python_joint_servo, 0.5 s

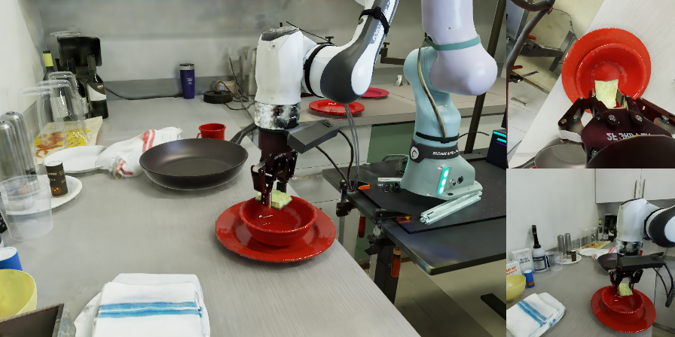R joints 6 13 11 -129 -6 142 76, 519 161 81, 2 -1 -100, 80 60 1, 47. Camera 751 869 465, -24 -89 -39, -97 26 0
arm.servo_j([0.104, 0.226, 0.197, -2.255, -0.113, 2.487, 1.328])
arm.gripper.move(0.047)

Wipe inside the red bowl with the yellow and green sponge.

arm.servo_j([-0.045, 0.008, 0.094, -2.470, -0.017, 2.473, 0.985])
arm.gripper.move(0.007)
